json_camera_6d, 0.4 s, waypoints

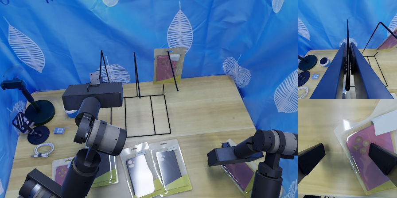R 280 243 866, -7 44 89, 99 -8 12, 85. L -164 -59 750, -7 -42 91, 100 -7 5, 4. Camera 867, 0 -58 -81
{"right": {"position": [0.280, 0.243, 0.866], "rotation": [-0.122, -0.894, 0.431, 0.990, -0.078, 0.118], "gripper": 0.085}, "left": {"position": [-0.164, -0.059, 0.750], "rotation": [-0.039, -0.906, -0.422, 0.997, -0.066, 0.049], "gripper": 0.004}}

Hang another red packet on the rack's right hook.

{"right": {"position": [0.262, 0.230, 0.875], "rotation": [-0.125, -0.895, 0.428, 0.989, -0.079, 0.124], "gripper": 0.086}, "left": {"position": [-0.164, -0.059, 0.750], "rotation": [-0.039, -0.906, -0.422, 0.997, -0.066, 0.049], "gripper": 0.000}}
